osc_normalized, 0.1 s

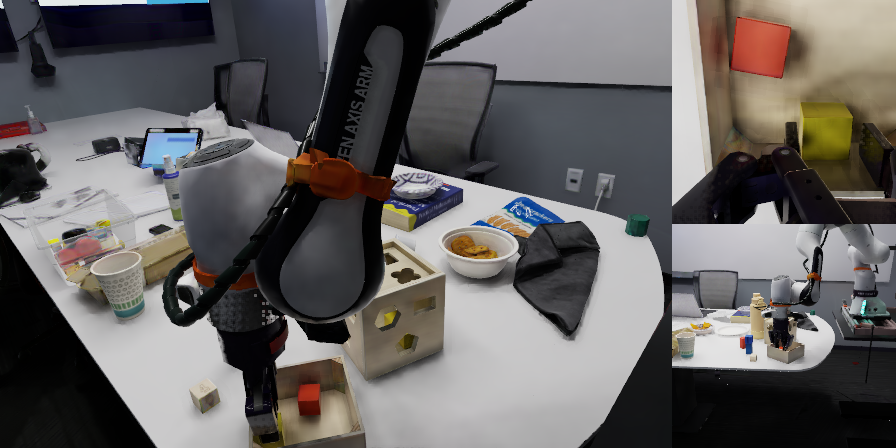R 437 377 42, 0 0 -100, -83 56 0, 42. Camera 78 555 481, 68 -60 -42, -69 -72 -8

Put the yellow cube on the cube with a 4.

[-0.002, 0.000, -0.014, 0.000, 0.000, 0.000, 0.04]
